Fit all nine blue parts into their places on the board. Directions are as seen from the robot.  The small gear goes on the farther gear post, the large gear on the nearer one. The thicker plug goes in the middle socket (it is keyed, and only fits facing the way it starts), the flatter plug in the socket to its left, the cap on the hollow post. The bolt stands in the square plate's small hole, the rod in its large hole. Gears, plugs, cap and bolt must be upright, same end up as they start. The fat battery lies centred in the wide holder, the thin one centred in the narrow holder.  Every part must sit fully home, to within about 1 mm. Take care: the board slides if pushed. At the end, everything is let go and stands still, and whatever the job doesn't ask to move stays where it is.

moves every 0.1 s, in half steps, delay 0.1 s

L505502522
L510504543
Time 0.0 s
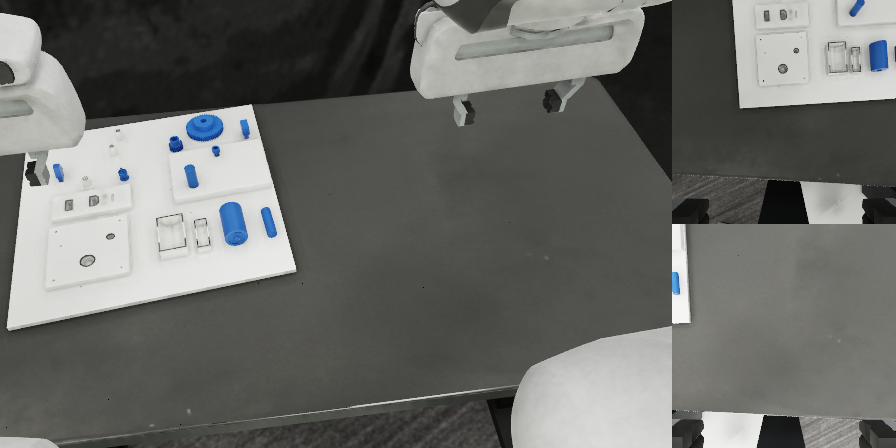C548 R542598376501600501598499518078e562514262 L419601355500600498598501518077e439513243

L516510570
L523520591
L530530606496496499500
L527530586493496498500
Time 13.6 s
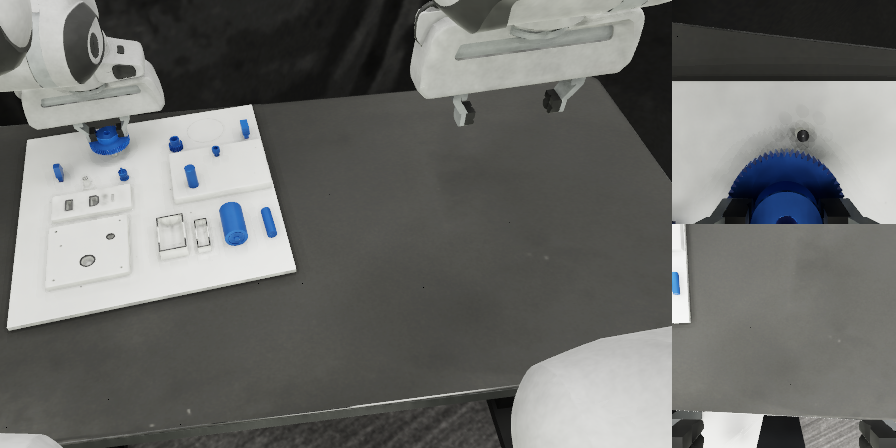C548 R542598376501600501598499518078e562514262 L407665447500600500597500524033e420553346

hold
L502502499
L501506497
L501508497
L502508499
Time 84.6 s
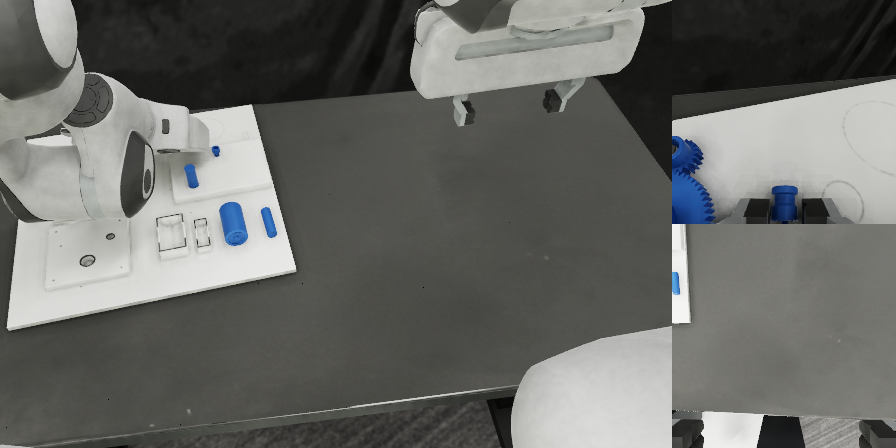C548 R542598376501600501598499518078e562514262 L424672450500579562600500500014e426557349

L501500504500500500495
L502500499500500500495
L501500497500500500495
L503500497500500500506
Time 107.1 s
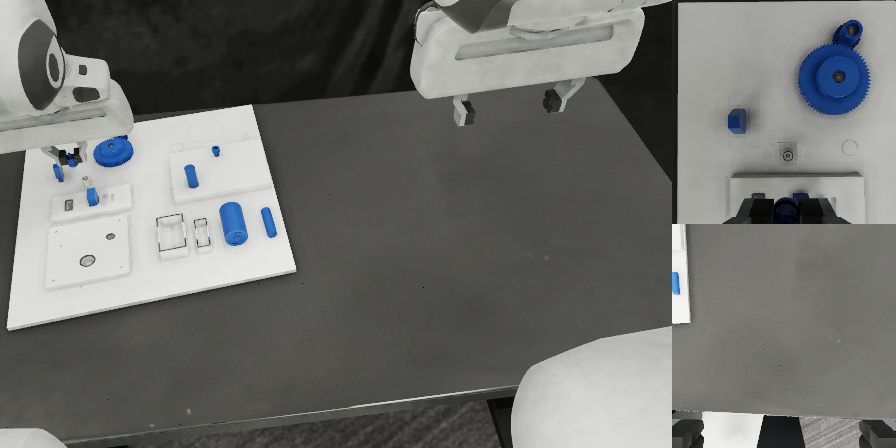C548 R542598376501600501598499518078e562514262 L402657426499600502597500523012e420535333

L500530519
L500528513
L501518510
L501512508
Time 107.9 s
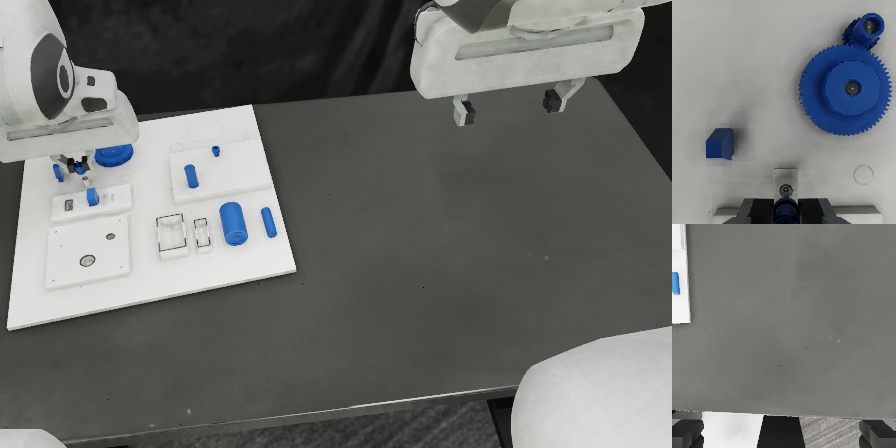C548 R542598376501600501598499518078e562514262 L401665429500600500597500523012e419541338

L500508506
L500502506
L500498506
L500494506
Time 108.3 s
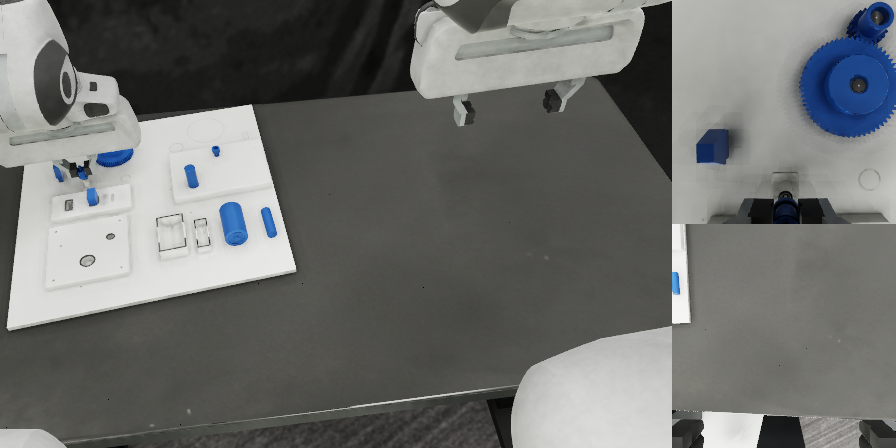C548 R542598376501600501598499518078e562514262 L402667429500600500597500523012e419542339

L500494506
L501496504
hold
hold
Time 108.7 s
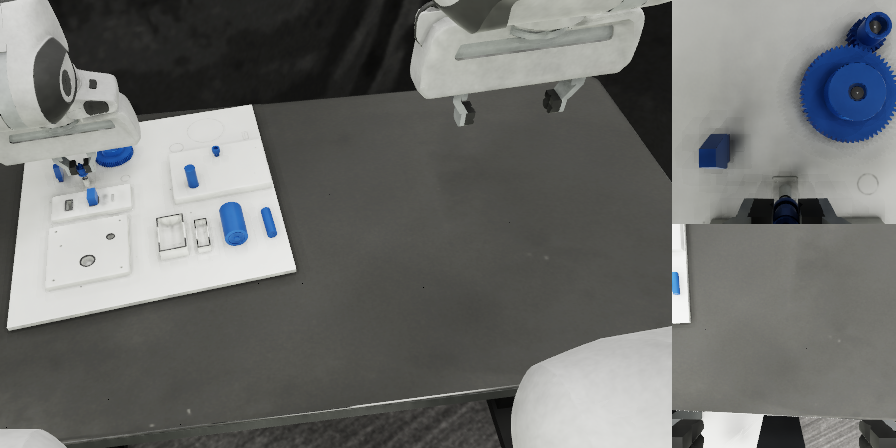C548 R542598376501600501598499518078e562514262 L401666429500600501597500524012e419542339

hold
L502502499
L500504500
L499504498
L499504498
L498506501
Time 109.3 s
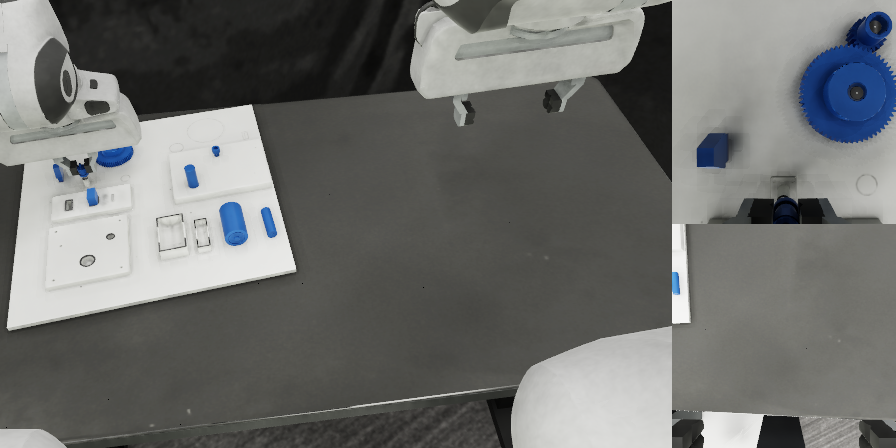C548 R542598376501600501598499518078e562514262 L402667429500600501597500524012e419542339

L498508501
L498508501
L498506501
L499504503
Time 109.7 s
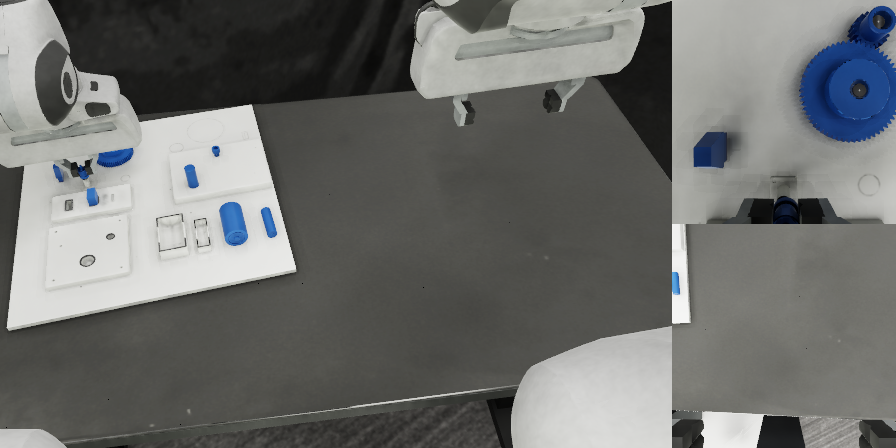C548 R542598376501600501598499518078e562514262 L402667429500600500597500524012e419542339

hold
hold
L497500503
L496500501
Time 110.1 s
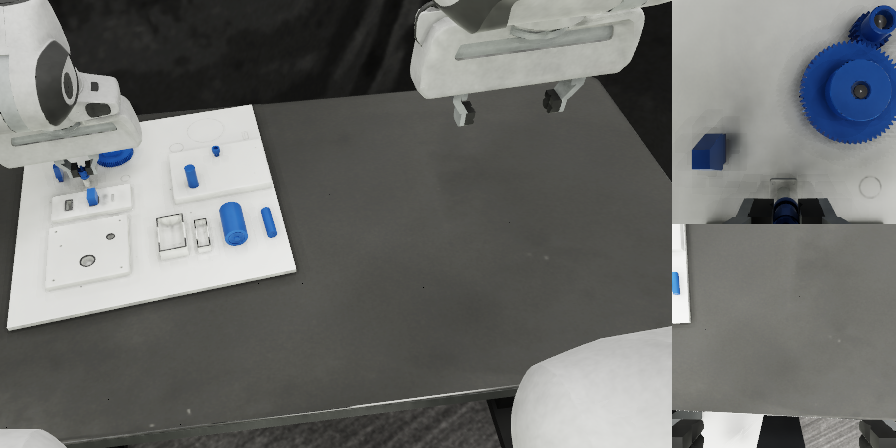C548 R542598376501600501598499518078e562514262 L402668429500600500597500524012e419543340

hold
L497500499
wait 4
L499504498
L499506498
L501508497
L502508499
L502508499
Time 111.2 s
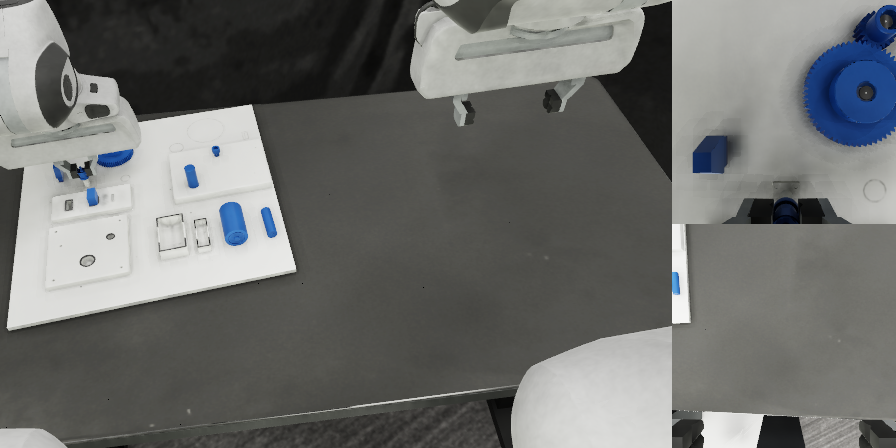C548 R542598376501600501598499518078e562514262 L401668429500600500597500525012e418543340

L500508500
L501506502
hold
hold
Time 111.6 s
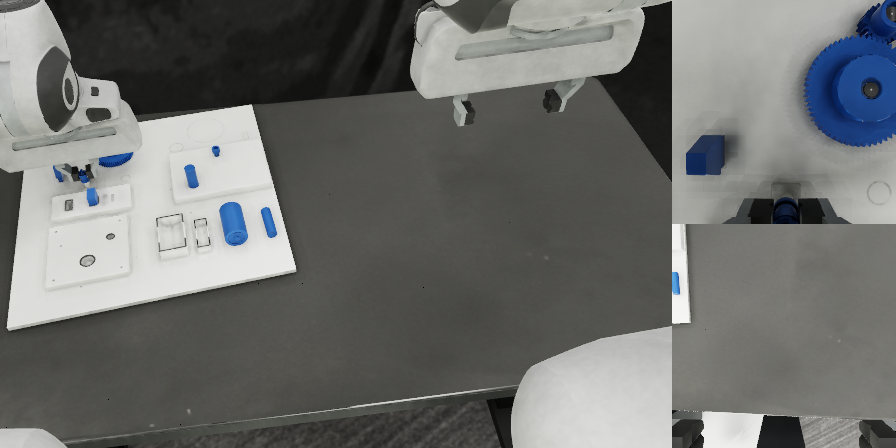C548 R542598376501600501598499518078e562514262 L401670429500600500597500525012e418544340

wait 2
L501500502500502500514
L500500500500502500514
L500500500500502500509
hold
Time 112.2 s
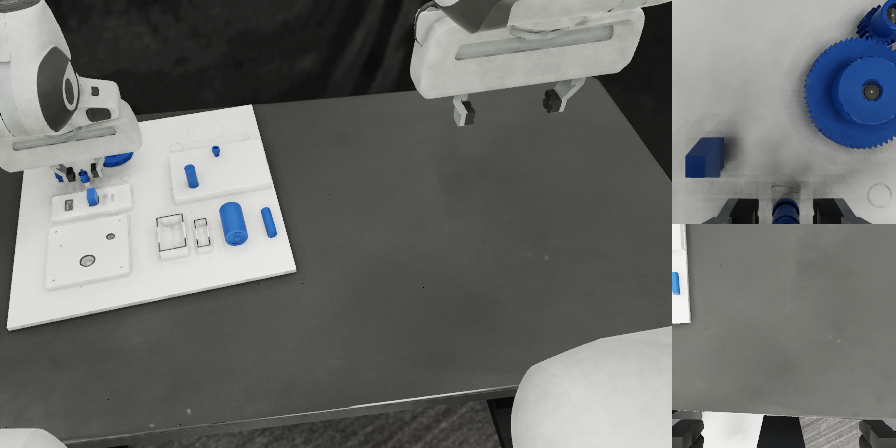C548 R542598376501600501598499518078e562514262 L401670429500600501597500525027e418544340

hold
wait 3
L501484497
L501466496
L500444494
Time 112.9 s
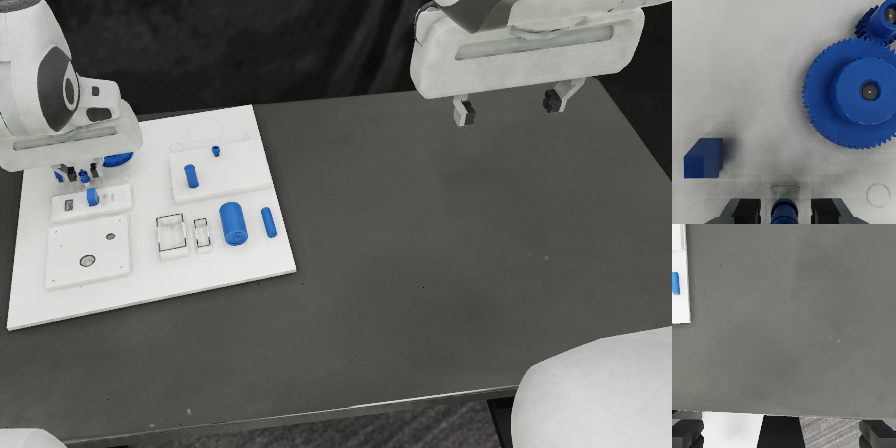C548 R542598376501600501598499518078e562514262 L401669430500600501597500524025e418544340

L499426492
L489418493
L477418493
L456442499
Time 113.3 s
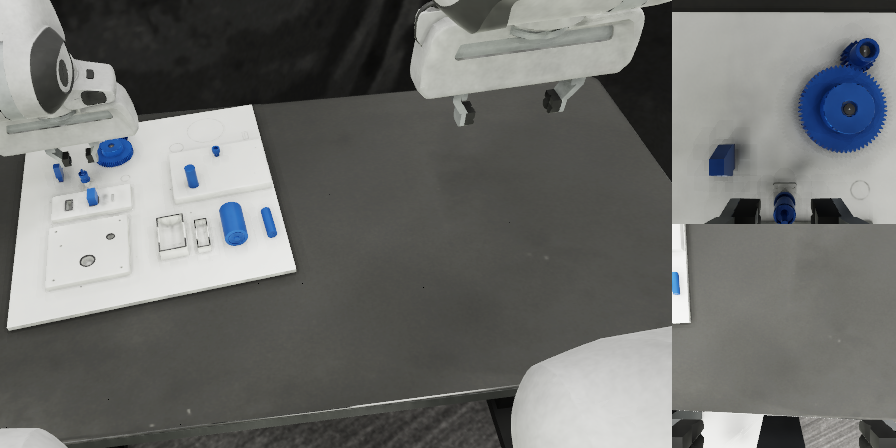C548 R542598376501600501598499518078e562514262 L400662432500600502597500524025e418541338

L443466506
L446486509
L460510506
L477526507
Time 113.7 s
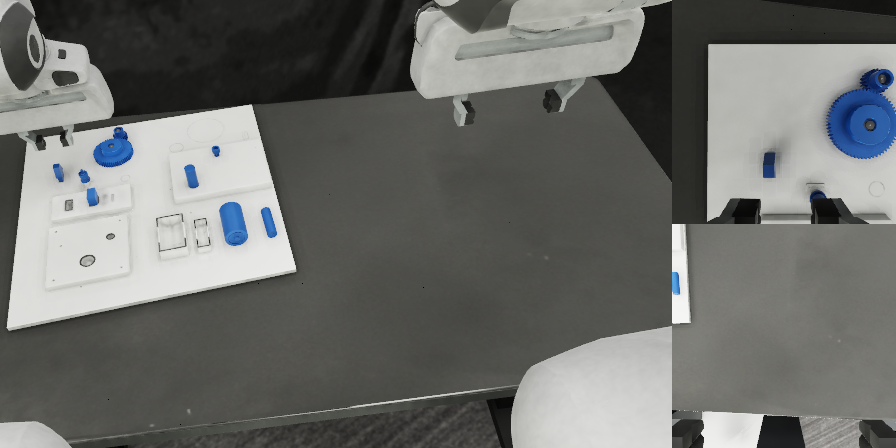C548 R542598376501600501598499518078e562514262 L392656433499600502597500524025e416539337

L489534506
L495534506
L497522505
L497516505
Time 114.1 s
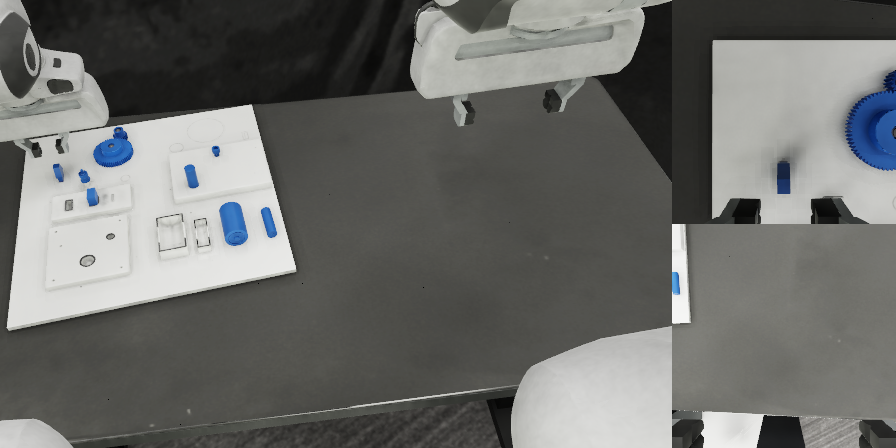C548 R542598376501600501598499518078e562514262 L390662433500600501597500524025e414543339

L497512503
L497514503
L499516503
L499516503
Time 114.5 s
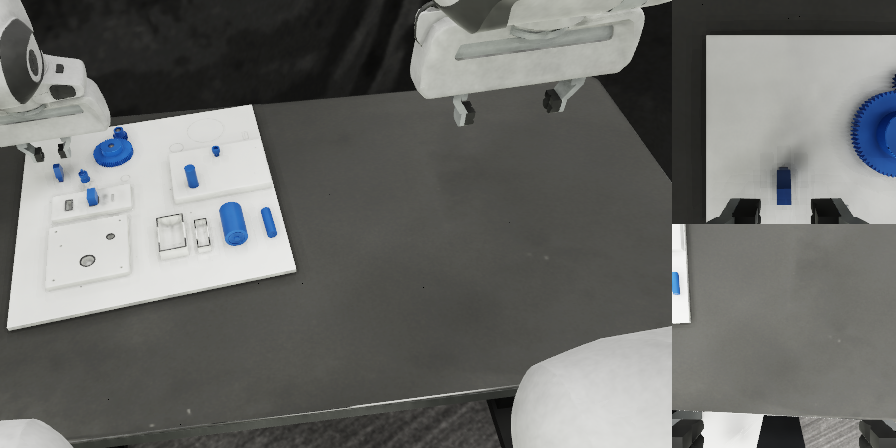C548 R542598376501600501598499518078e562514262 L390664434500600500597500524025e414545340

L499512503
L499506503
hold
hold
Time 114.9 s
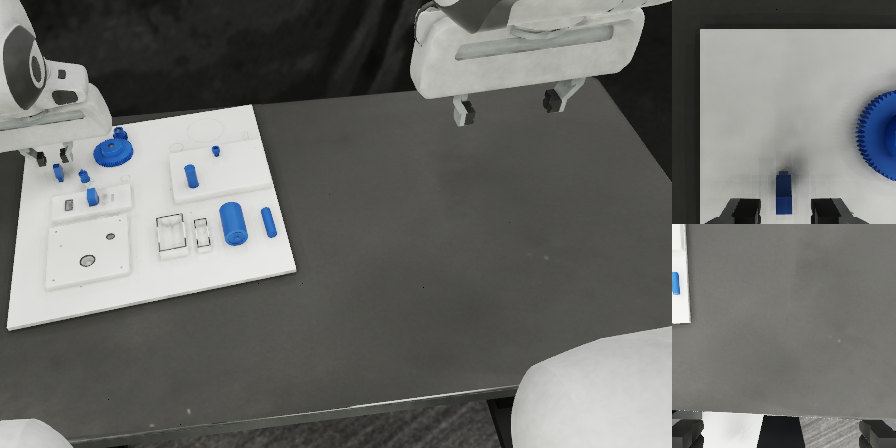C548 R542598376501600501598499518078e562514262 L390665434500600500597500524025e414546340

hold
hold
hold
hold
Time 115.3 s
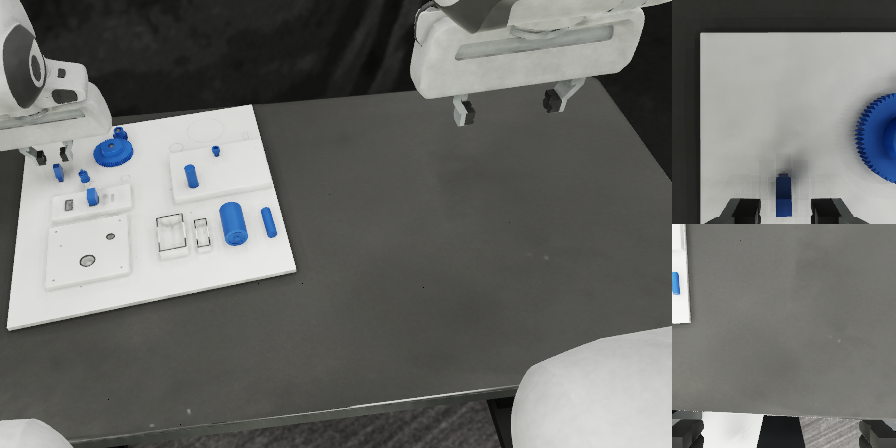C548 R542598376501600501598499518078e562514262 L390665434500600501597500524025e414546340

L497502499500498500500
L497504499500496500500
L497510499
L500516500
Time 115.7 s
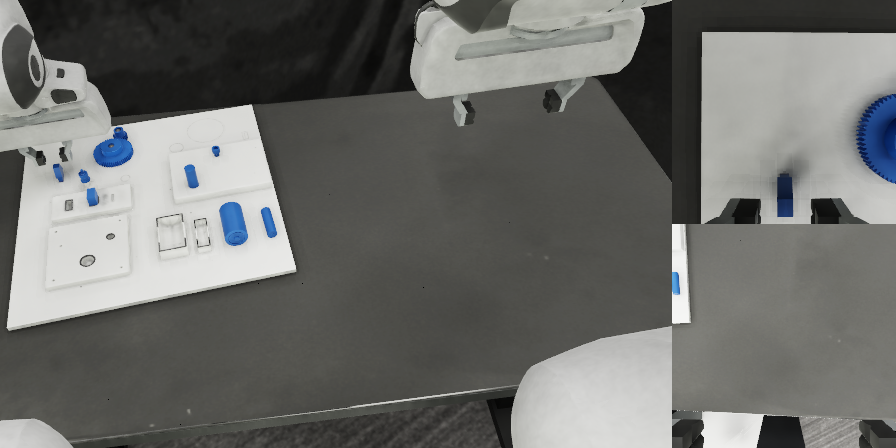C548 R542598376501600501598499518078e562514262 L390665434500600501597499524025e414546341

L502514499
L503516501
L501518502
L501514504
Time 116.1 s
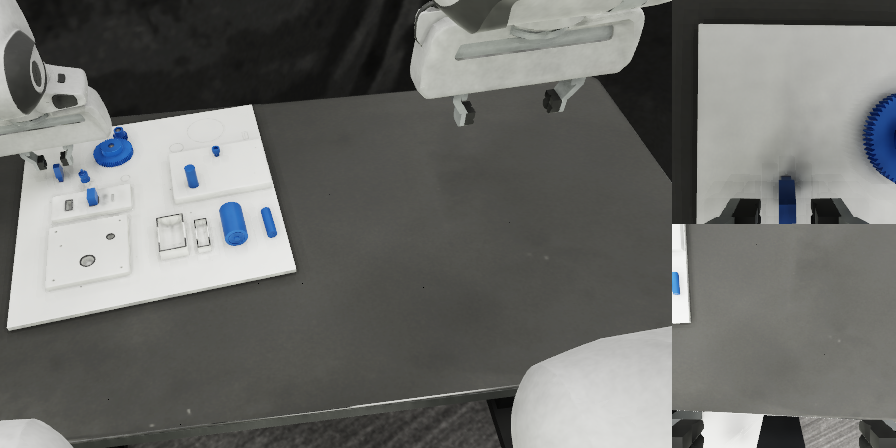C548 R542598376501600501598499518078e562514262 L389667433501600501597499525025e414547341

L501512504
L501512504
L501508504
L501504502
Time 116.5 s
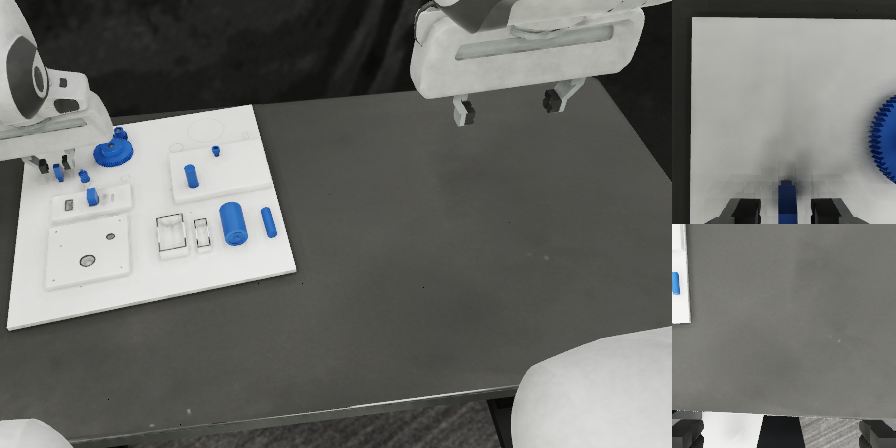C548 R542598376501600501598499518078e562514262 L389669434501600501597499525025e413548342

hold
hold
L501500502501498502495
L501500502501498502495
L501500502499498503491
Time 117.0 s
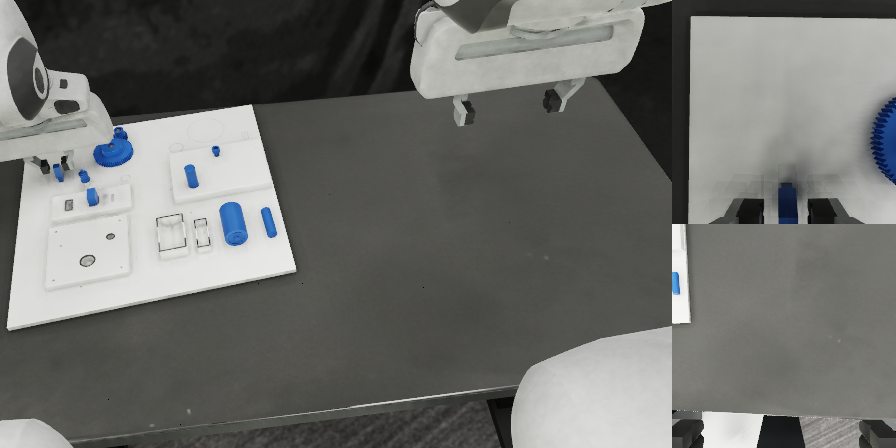C548 R542598376501600501598499518078e562514262 L389670434501600501597499525019e413548342

L503502501498498501492
L503502501498498501492
L504502501498498501495
L504502499498498501495
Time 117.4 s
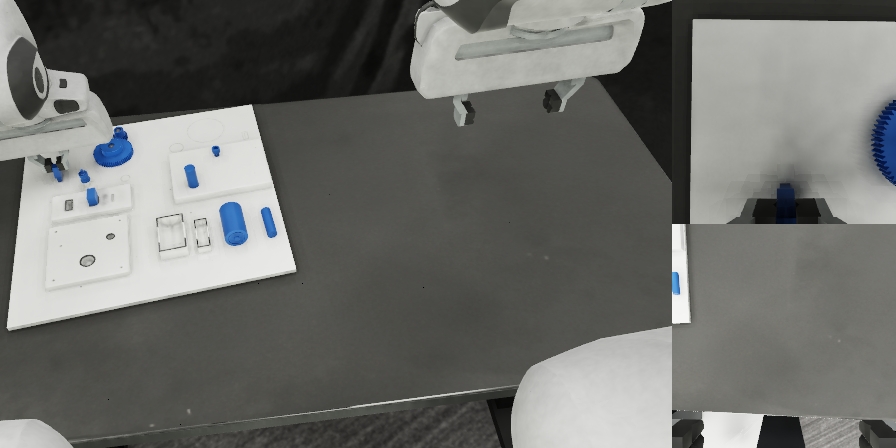C548 R542598376501600501598499518078e562514262 L389669434500600501597499525008e413548342

L502502499498498501495
L502502499498500501506
hold
hold
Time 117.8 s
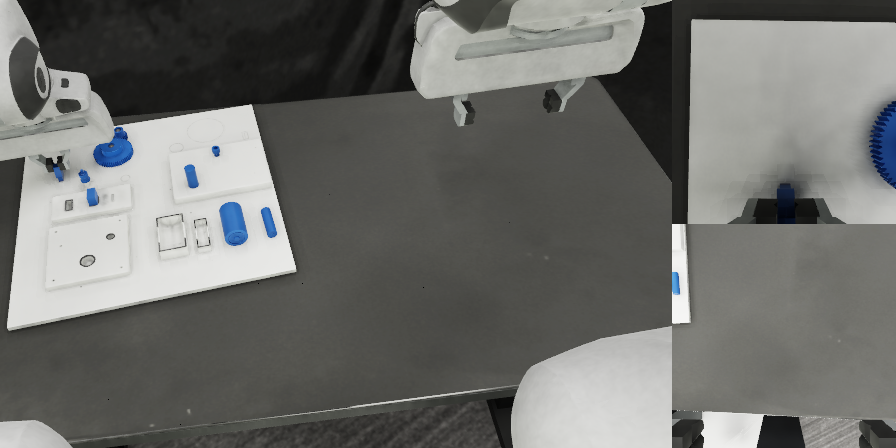C548 R542598376501600501598499518078e562514262 L390669434500600501597500525008e414548342

hold
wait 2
L499486498
L499470498
L501450497
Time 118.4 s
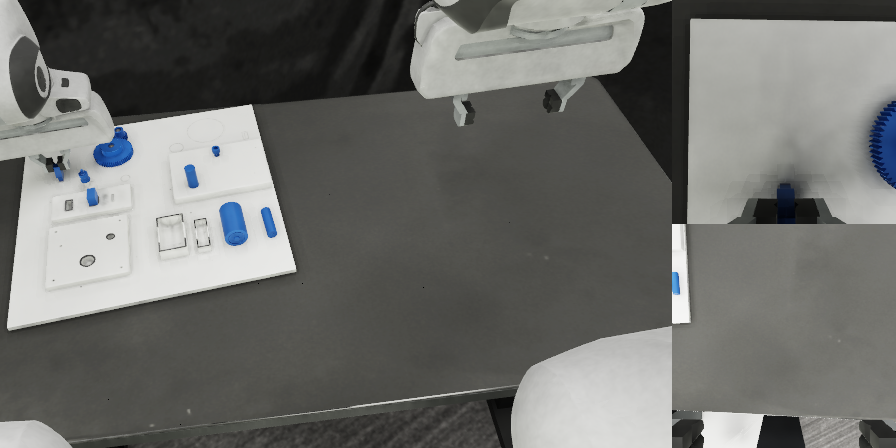C548 R542598376501600501598499518078e562514262 L390669434500600500597500525008e414548342

L501430497
L508424479499500503500
L515426462495500506500
L529440432491502511500
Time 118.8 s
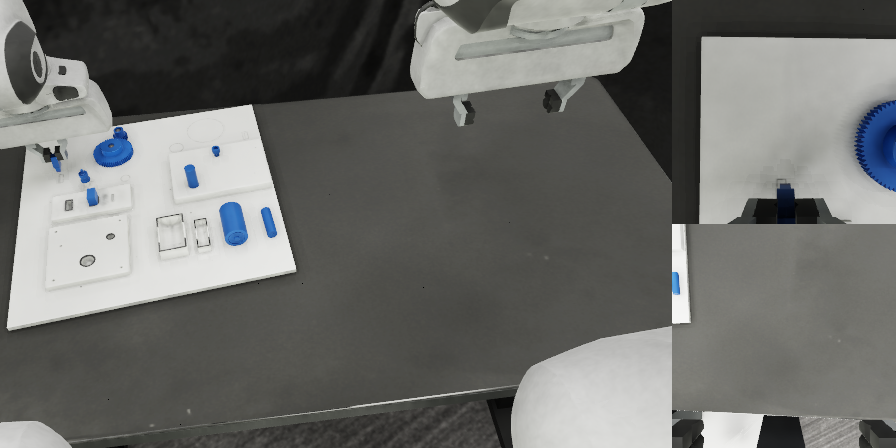C548 R542598376501600501598499518078e562514262 L390664435500600500597500525008e415546341

L538452408486502517500
L534462409488504516500
L532468410490504516500
L525472414492504513500
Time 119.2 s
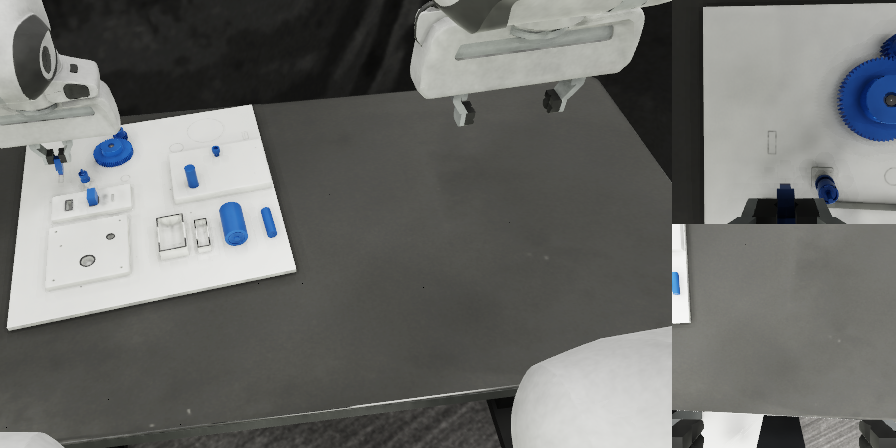C548 R542598376501600501598499518078e562514262 L395660427495600494597507525008e420539337

L515474430493502511500
L508490447497502509500
L502500461498504507500
L499508471500504506500
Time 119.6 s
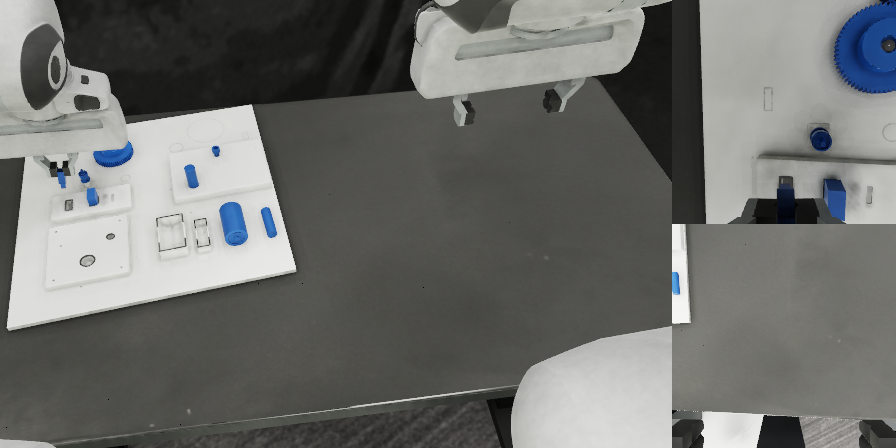C548 R542598376501600501598499518078e562514262 L398660420491599489596512525008e423536335

L499512477502504506500
L498510482504504505500
L498512486504504505500
L496512489504504505500
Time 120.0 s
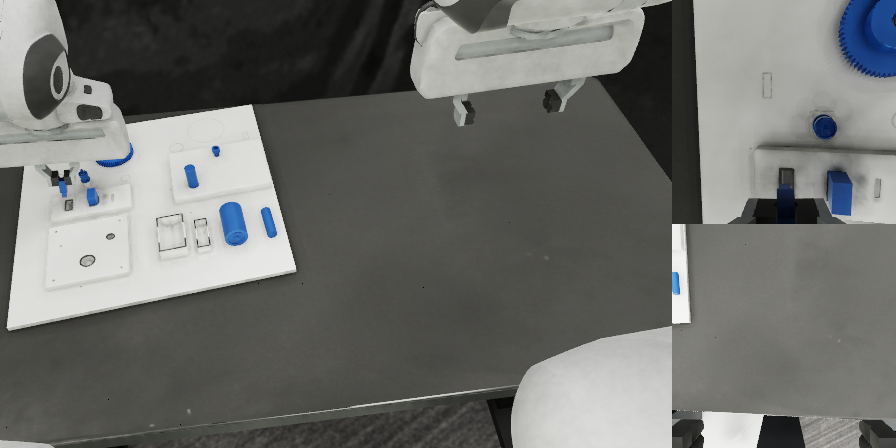C548 R542598376501600501598499518078e562514262 L399662418490599488596512524008e423536335

L497514490504502505500
L497516490503502503500
L498510492503504503500
L496504493503504503500
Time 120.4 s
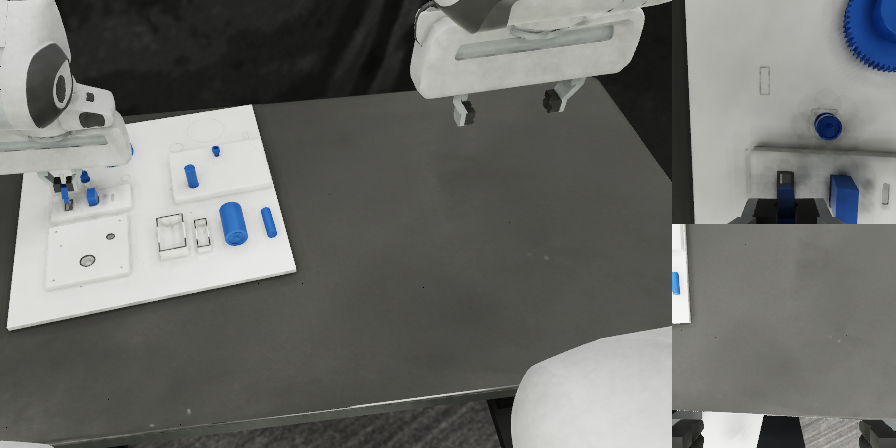C548 R542598376501600501598499518078e562514262 L399665417490599488596513525008e423537336

L496498495503504503500
L497494497504504505500
L497494497504504505500
L496494495
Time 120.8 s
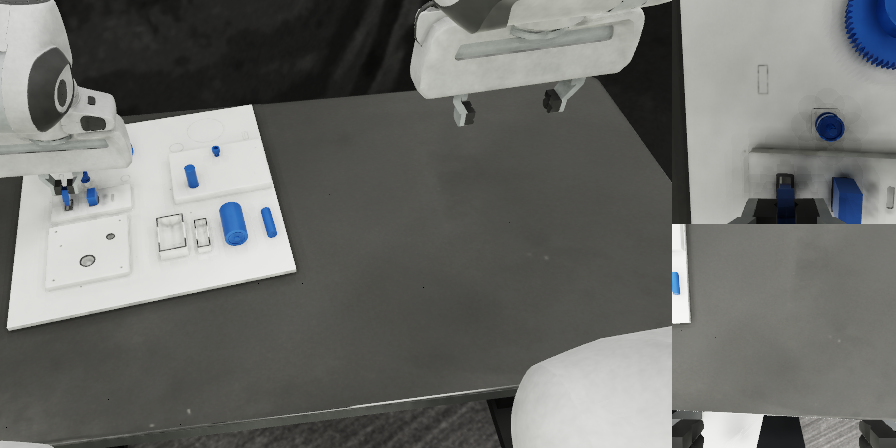C548 R542598376501600501598499518078e562514262 L398666417489599488596513524008e423537337

L499496492
L499494492
L502494493
L501492496
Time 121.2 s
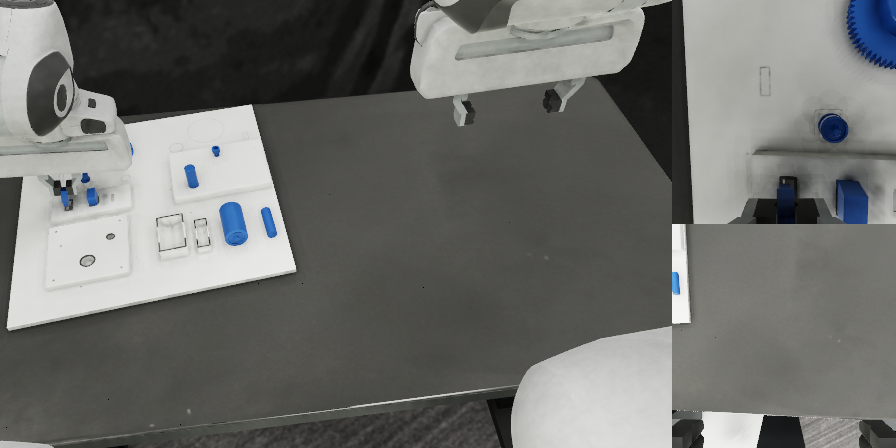C548 R542598376501600501598499518078e562514262 L398666417488599489596514523008e423537336

L501490496
L501492497
L501496497
hold
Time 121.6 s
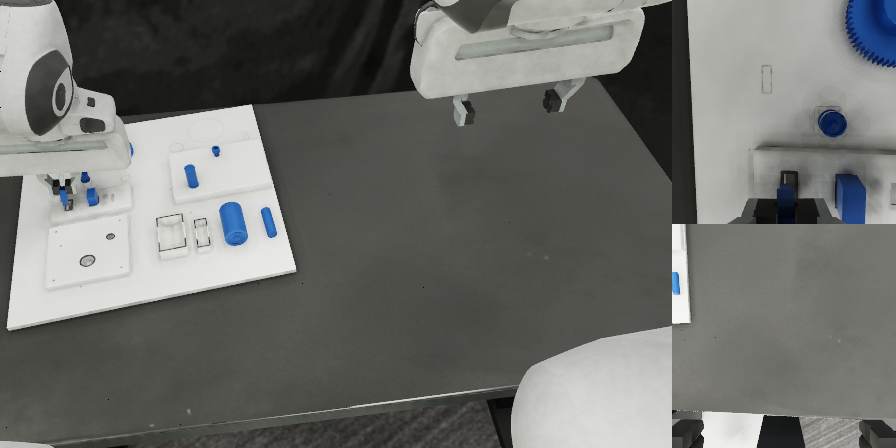C548 R542598376501600501598499518078e562514262 L398665417488599490596514523008e423537336

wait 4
L498504501
L498506501
L498508501
L501508502
L501512502
L501514502
L499514503
L499514504
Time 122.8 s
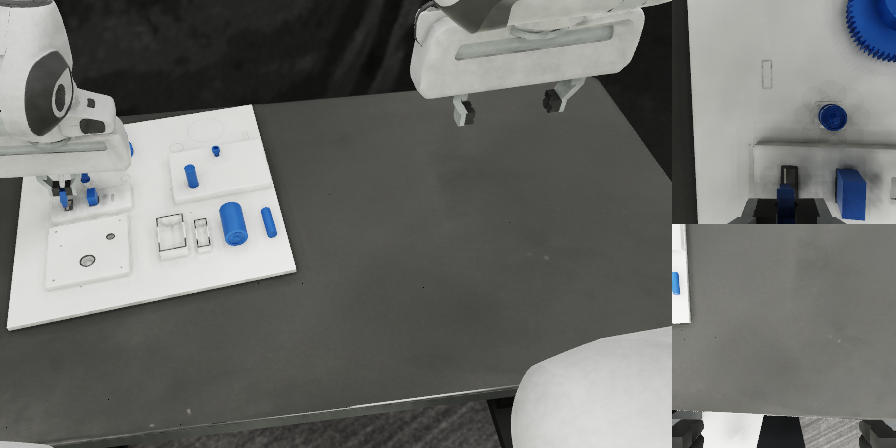C548 R542598376501600501598499518078e562514262 L398665416488599489596514523008e423536336

L499512504
L500512506
L500512506
L500512506
L498512507
L497508505
L497504505
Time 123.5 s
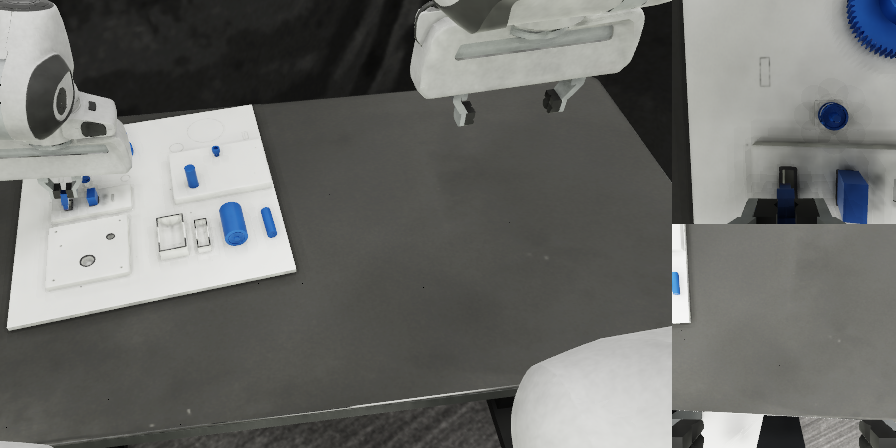C548 R542598376501600501598499518078e562514262 L398667416488599489596514523008e423537336

L498500507
L498498507
L498498507
hold
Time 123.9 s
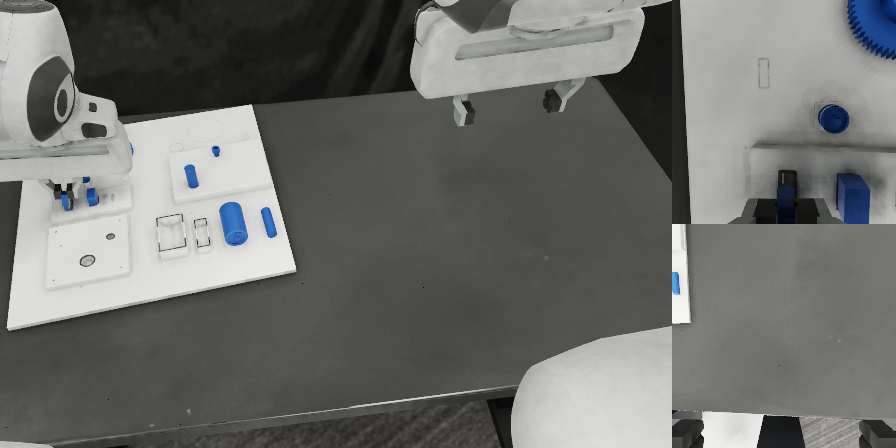C548 R542598376501600501598499518078e562514262 L398667416488599490596514523008e423537336

hold
hold
hold
L499504496
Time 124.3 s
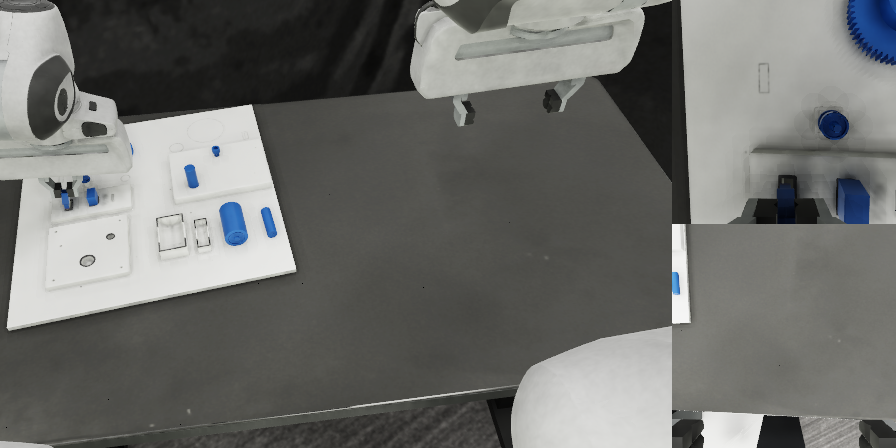C548 R542598376501600501598499518078e562514262 L398667417488599490596514523008e423537337

L501508496
L501510496
L501510497
L502510499
L503510501
L505510503
L508508506
L509508508
L511508507
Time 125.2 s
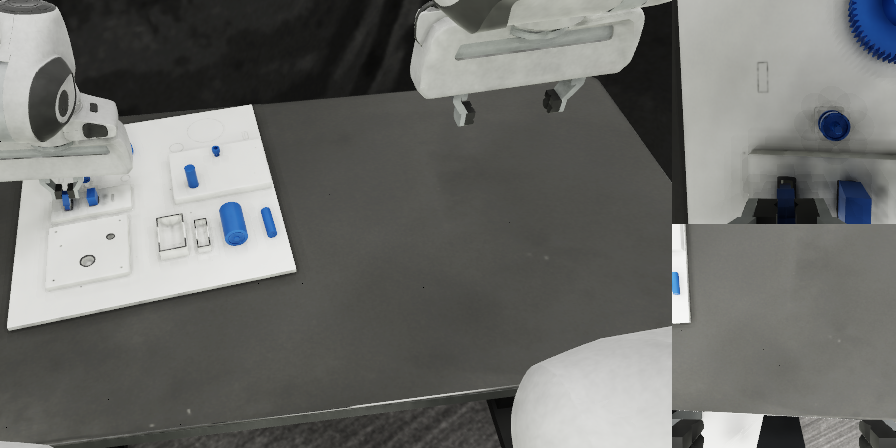C548 R542598376501600501598499518078e562514262 L398667417488599490596514523008e423538337

L508508506501500497500
L508506504
L506506500506500492500
L504504499511500488500
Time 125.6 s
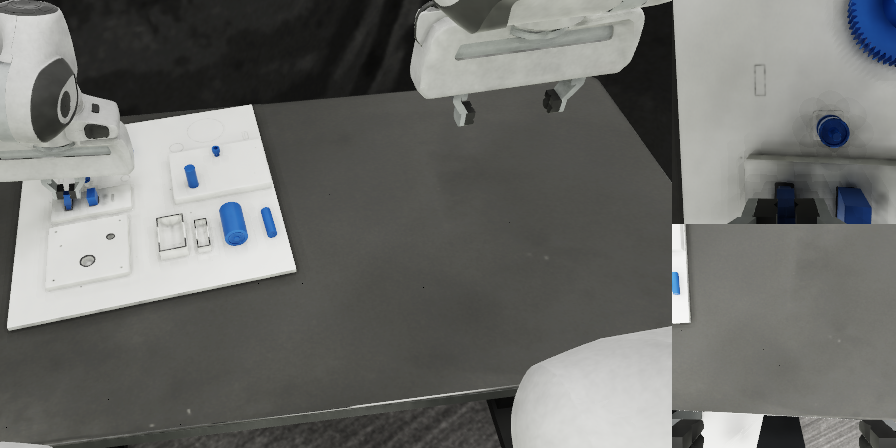C548 R542598376501600501598499518078e562514262 L398668417487599490596515523008e423539337

L501506497514500483500
L499506496517500480500
L499504496518502477500
L497502497518502477500
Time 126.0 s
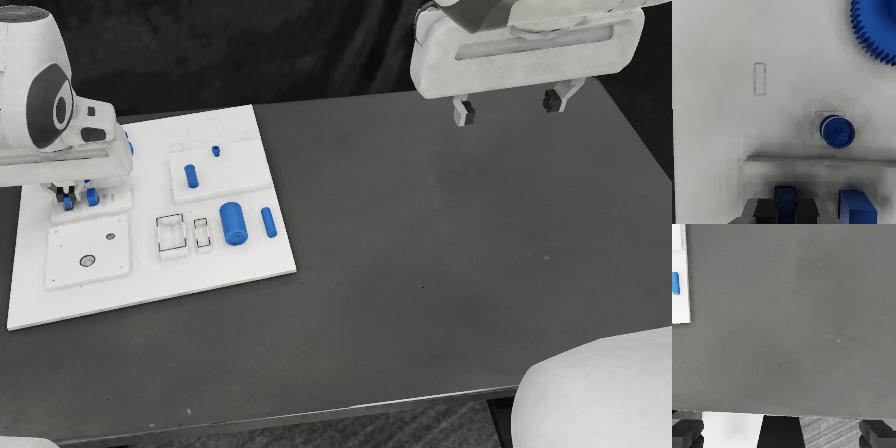C548 R542598376501600501598499518078e562514262 L398669417491599493596510524008e421539337

L499500496515502482500
L499500496513502488500
L499500496510502491500
L499500498508502491500
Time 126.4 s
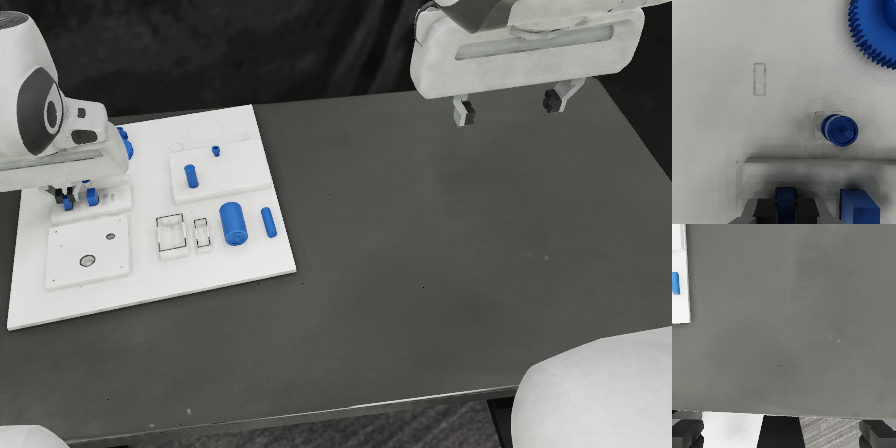C548 R542598376501600501598499518078e562514262 L398670417496600497597504524008e418538336

L499500498508502491500
L499500498508502491500
L501500497506502494500
L501498497505502496500
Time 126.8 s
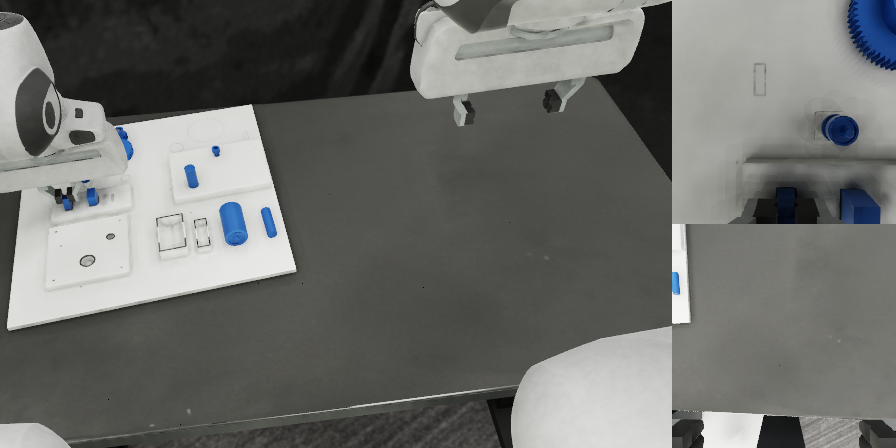C548 R542598376501600501598499518078e562514262 L398670417498600499597502525008e417538336

L501498497505502496500
L501498497505502496500
L501498497505502496500
L501498497505502496500
L501498497503502495500
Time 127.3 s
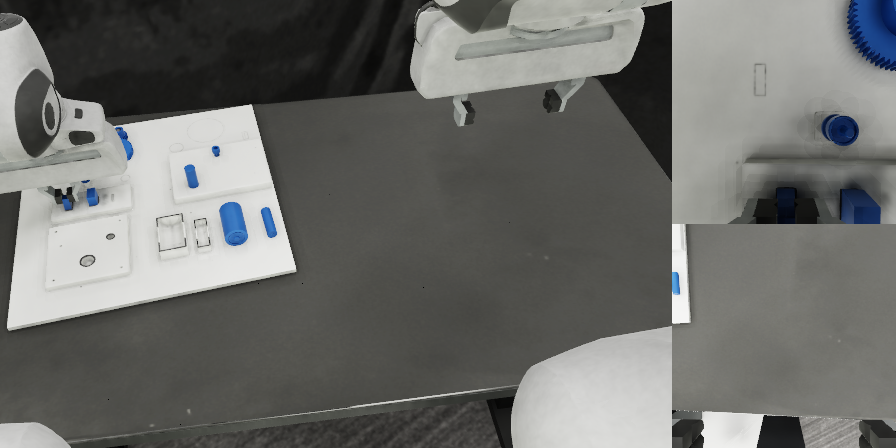C548 R542598376501600501598499518078e562514262 L398670417498600499597502525008e417538336

L501498497503502495514
L501498497503502495514
L501498497503502495509
L503500495
L505500494
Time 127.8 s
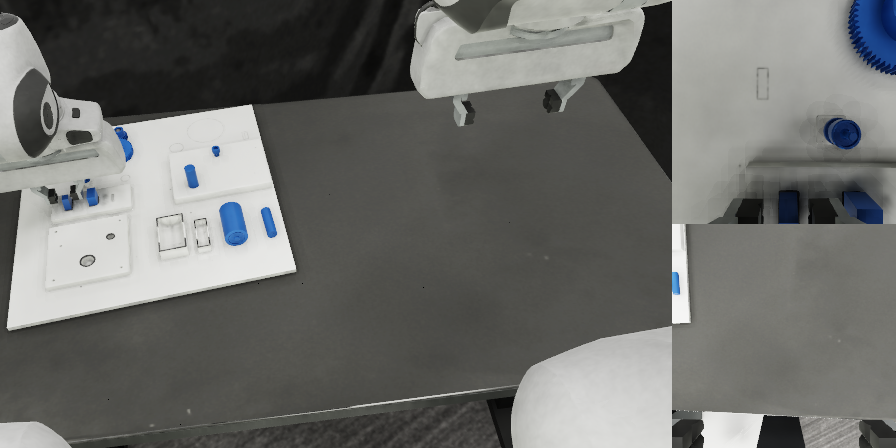C548 R542598376501600501598499518078e562514262 L397670417499600500597501524021e417538336

L505500494
L505498496
L503498497
L501480497
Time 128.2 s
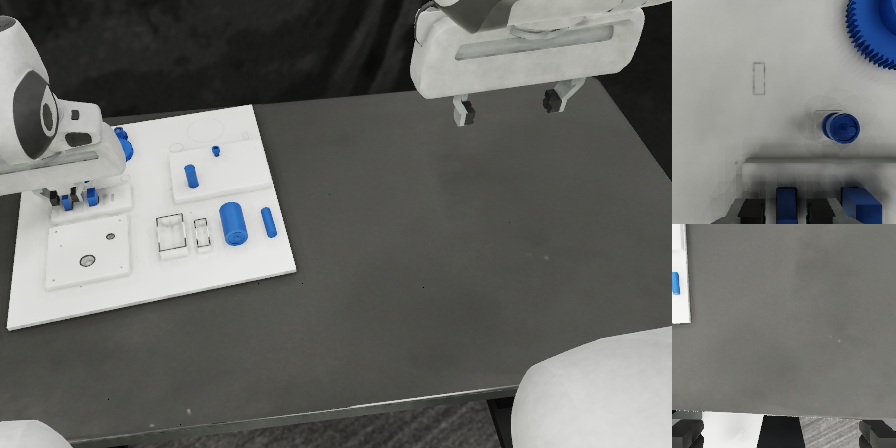C548 R542598376501600501598499518078e562514262 L398670417500600500597500524020e416538335

L501462496
L503438495
L505418494
L526424502
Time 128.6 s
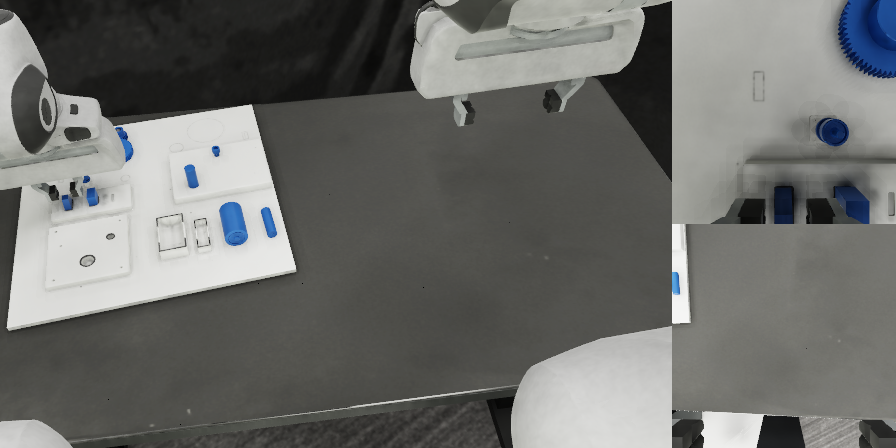C548 R542598376501600501598499518078e562514262 L398667418500600502597500524020e417536334

L545438511
L569462520496500501508
L584480528496498501508
L591490534496496501505
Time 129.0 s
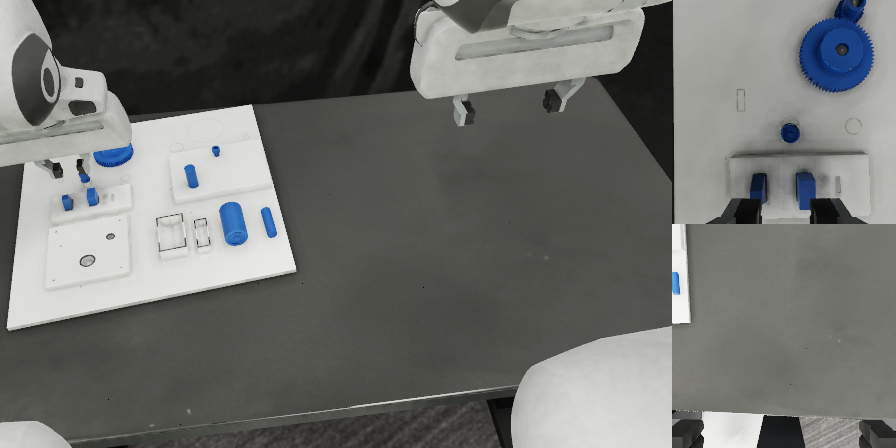C548 R542598376501600501598499518078e562514262 L406658421501600503598498521028e420532331

L591492540497494503500
L587492548495494504500
L583496551495494504500
L582500554495494504500
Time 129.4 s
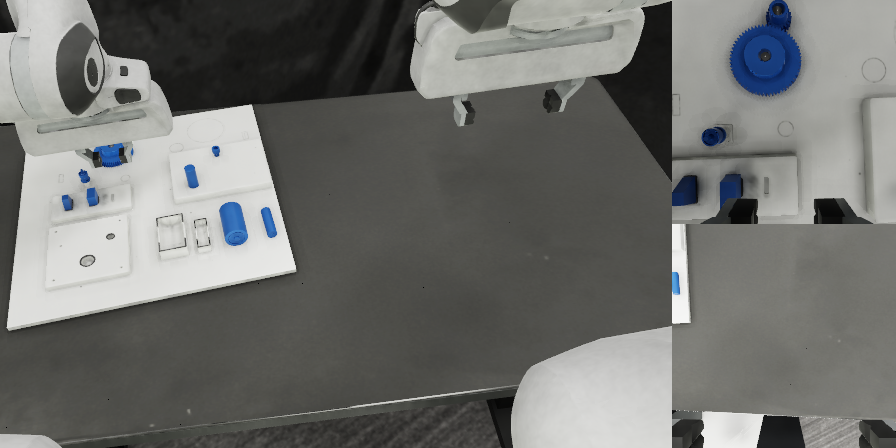C548 R542598376501600501598499518078e562514262 L418657425502600503598498521028e424533332

L581504556495494504500
L581506556495494504500
L581504558495494506500
L583504557497494505500
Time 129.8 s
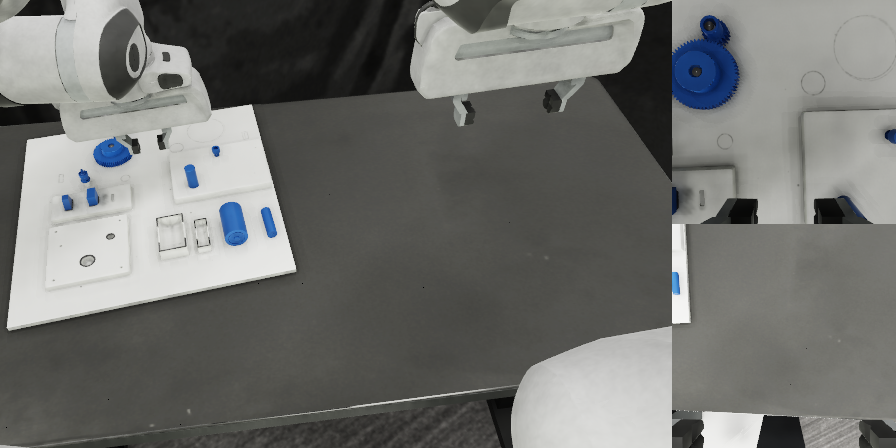C548 R542598376501600501598499518078e562514262 L433656432502600502598497521028e430535336

L581504556497494505500
L576504554495494506500
L568506550495494506500
L552506544496494508500
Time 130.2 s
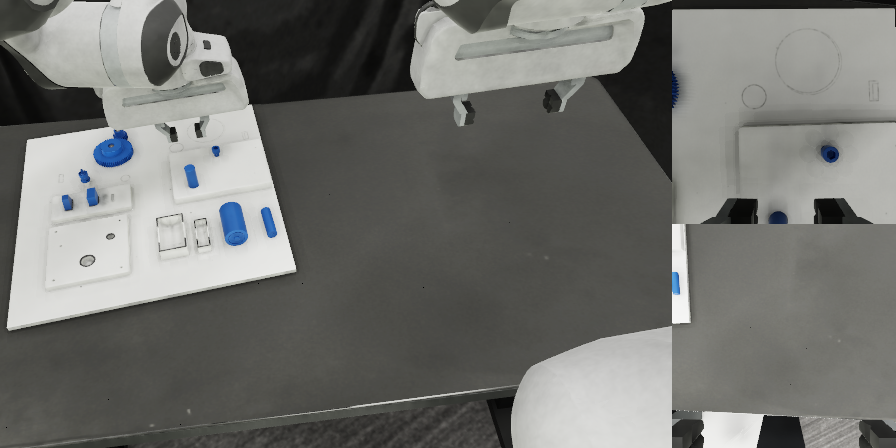C548 R542598376501600501598499518078e562514262 L444656437503600502598497521028e434539338

L534520535498494507500
L521530527498494507500
L510534520496494508500
L508534518498494507500
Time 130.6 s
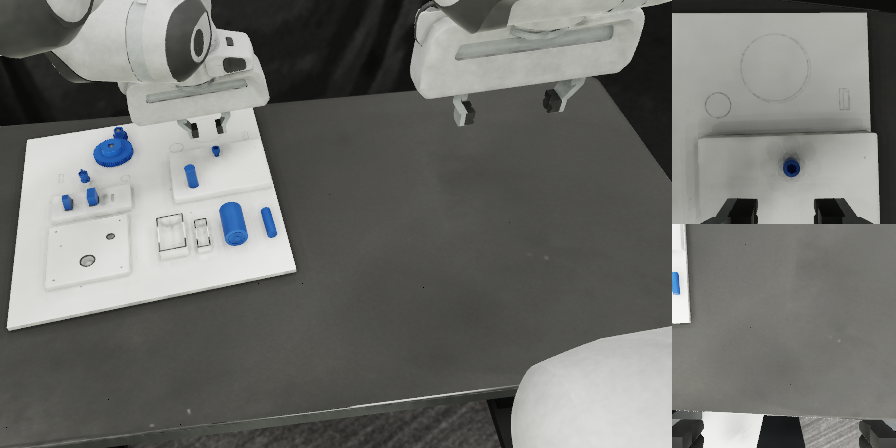C548 R542598376501600501598499518078e562514262 L450658440503600501598496521028e436542341

L506524519499494509500
L505518517499494509500
L504518518501496508500
L503518516501496508500
